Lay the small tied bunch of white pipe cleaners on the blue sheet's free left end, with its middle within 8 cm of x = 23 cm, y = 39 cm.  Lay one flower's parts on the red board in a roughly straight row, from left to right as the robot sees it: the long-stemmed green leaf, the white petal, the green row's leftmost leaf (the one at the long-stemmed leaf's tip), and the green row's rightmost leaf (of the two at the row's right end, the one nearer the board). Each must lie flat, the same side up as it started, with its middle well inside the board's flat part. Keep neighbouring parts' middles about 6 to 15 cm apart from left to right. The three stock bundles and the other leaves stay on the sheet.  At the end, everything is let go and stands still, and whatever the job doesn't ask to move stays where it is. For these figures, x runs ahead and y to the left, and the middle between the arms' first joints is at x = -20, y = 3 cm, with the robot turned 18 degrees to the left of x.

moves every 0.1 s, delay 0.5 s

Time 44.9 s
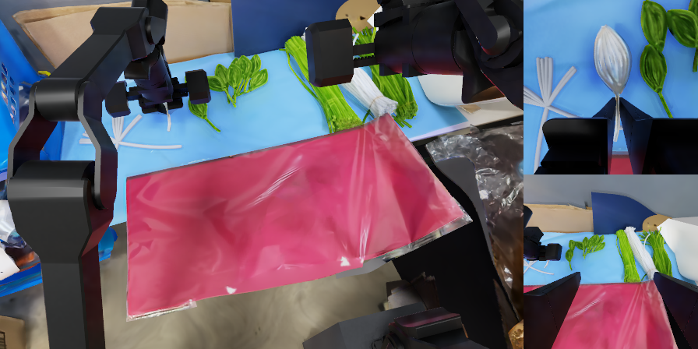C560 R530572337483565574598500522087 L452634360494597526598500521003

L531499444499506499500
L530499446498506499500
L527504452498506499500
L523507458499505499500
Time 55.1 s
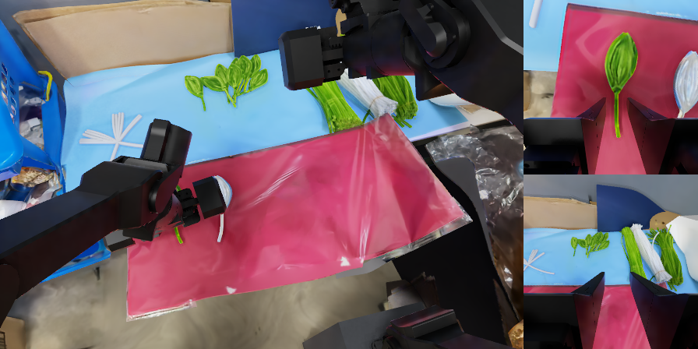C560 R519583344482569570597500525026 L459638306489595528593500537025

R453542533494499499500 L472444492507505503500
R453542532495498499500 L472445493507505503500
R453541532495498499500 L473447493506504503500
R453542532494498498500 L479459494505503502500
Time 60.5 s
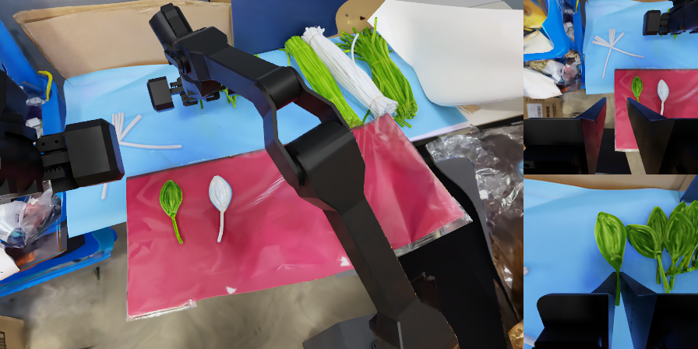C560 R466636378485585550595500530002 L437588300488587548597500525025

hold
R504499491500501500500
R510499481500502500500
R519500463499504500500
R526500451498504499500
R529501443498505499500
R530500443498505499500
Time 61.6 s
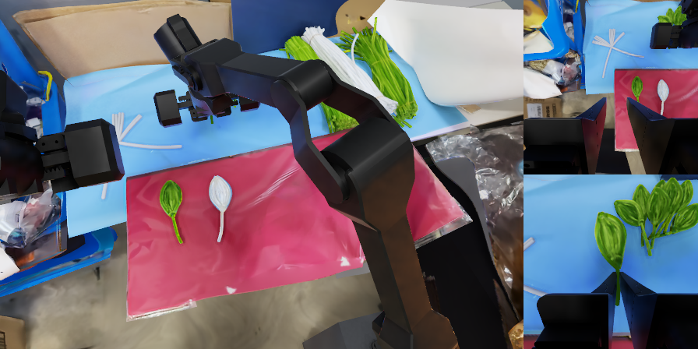C560 R476633358489586549597499524002 L437588300488587548597500525025

R529499444498504500500
R529500445498504499500
R526504453499505499500
R523507459499505499500
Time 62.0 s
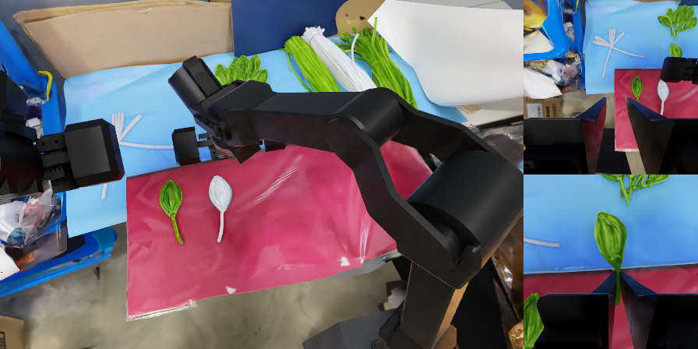C560 R488632335494587549599498517002 L437588300488587548597500525025

R515516476499503500500
R508523490
R503520500
R501514503
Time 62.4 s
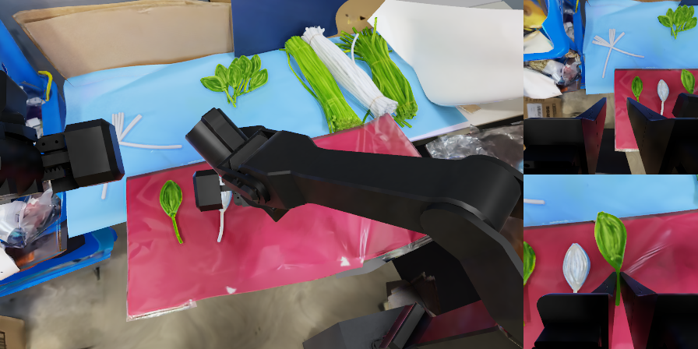C560 R498631316497588547599497511002 L437588300488587548597500525025

R500507502
R500503500
hold
hold
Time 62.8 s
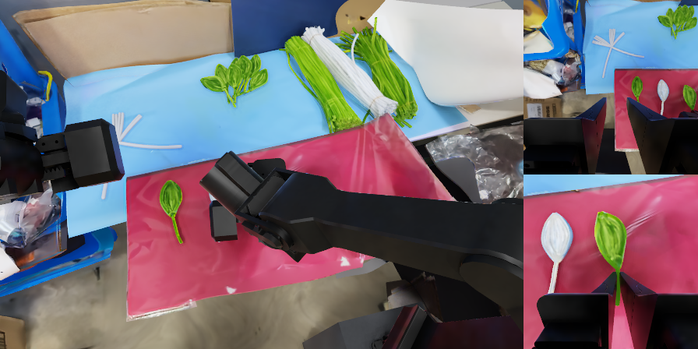C560 R504638307499588547600497507002 L437588300488587548597500525025

hold
hold
R499500500500500500540
R499500500500500500540
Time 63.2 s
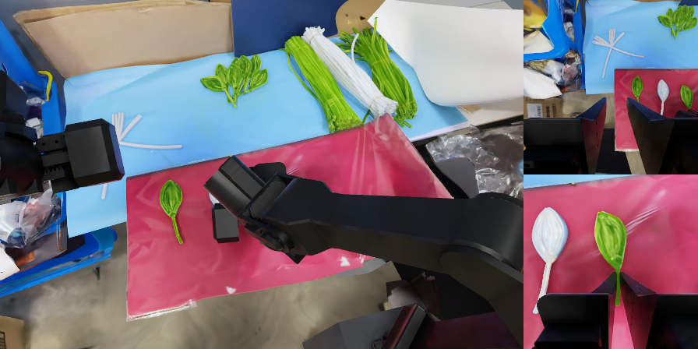C560 R504640308499588547600497508002 L437588300488587548597500525025

R500500500500500500540
R500500501500500500519
hold
hold
hold
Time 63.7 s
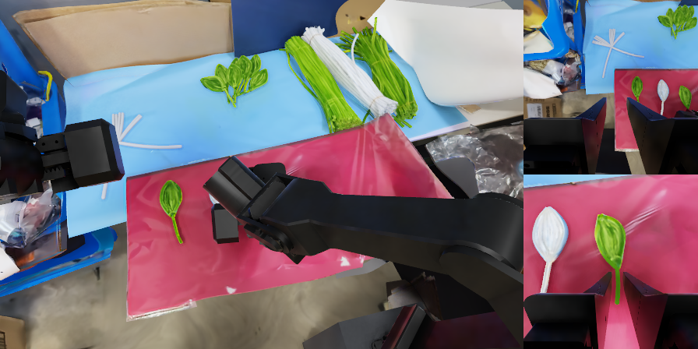C560 R503640308499588547600497508034 L437588300488587548597500525025

hold
R500487498
R500475495
R500473519501501500500
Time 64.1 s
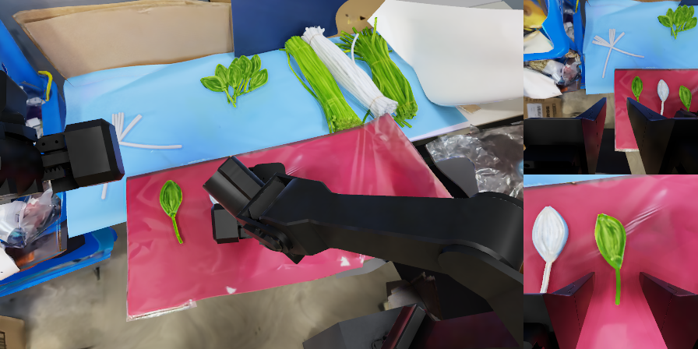C560 R503640308499588547600497508052 L437588300488587548597500525025

R500478544502503500500
R499487564504504501500
R497496568504503501500
R498501570503503500500
R498501570503503500500
R497502570503504501500
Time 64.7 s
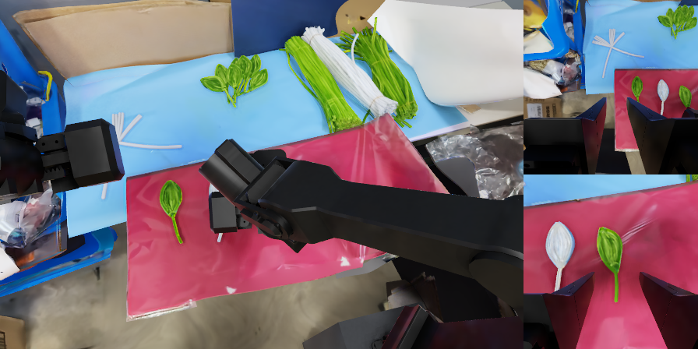C560 R503631316500588548600497505052 L437588300488587548597500525025

R497502570504503501500
R497501570503503501500
R497501570503503501500
R498501569503504501500
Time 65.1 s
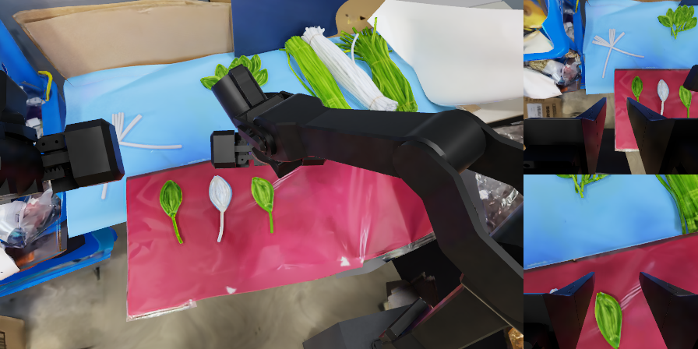C560 R502631339501586551600497502052 L437588300488587548597500525025

R498502569503504500500
R498501554503503500500
R498501538
R499502517
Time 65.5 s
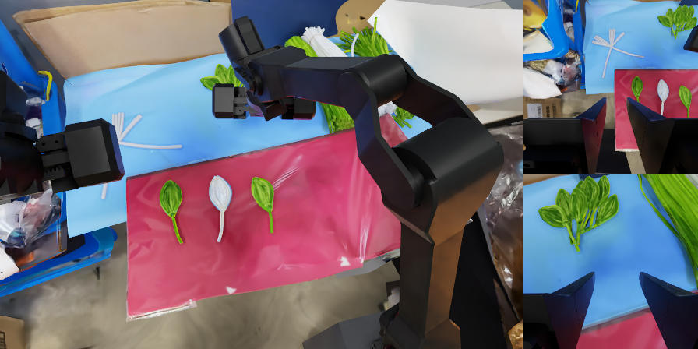C560 R501632371503583555600499496052 L437588300488587548597500525025

R500500505
hold
hold
hold
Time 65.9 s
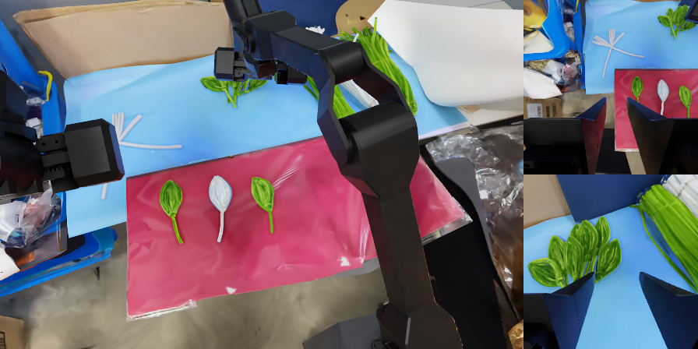C560 R500634394505581558600500491052 L437588300488587548597500525024

hold
R501508503
R502513506
R503518507
R504518507
R504515506
R503513506
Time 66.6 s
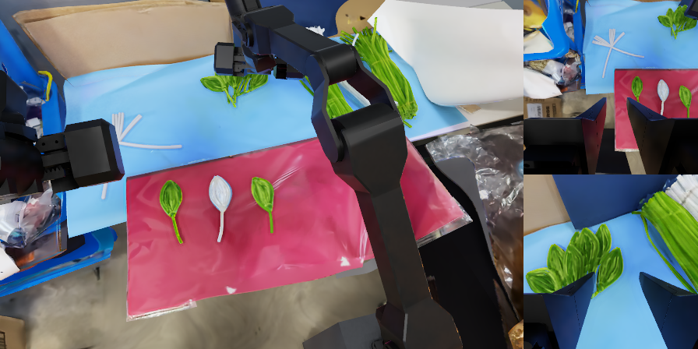C560 R500635395505582558600500491052 L437588300488587548597500525024

R502509504
R501506503
R504504502
R508501502
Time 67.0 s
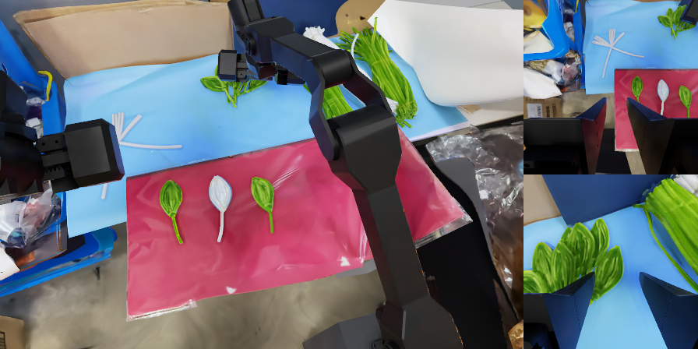C560 R502642397505582557600500492052 L437588300488587548597500525024

R514503502
R516502502
R511497501
R505491500
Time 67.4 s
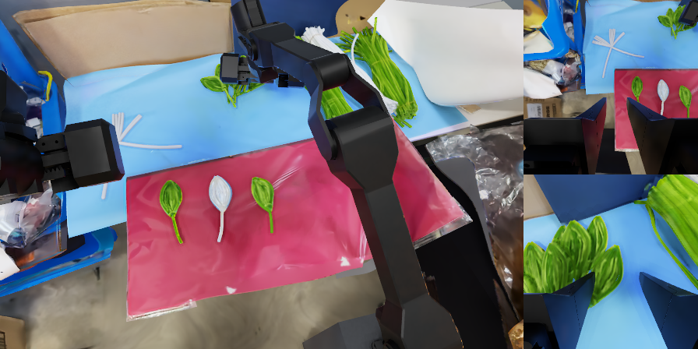C560 R502644399505581558600500492052 L437588300488587548597500525024

R494492500
R484493502
R488500502
R496508501
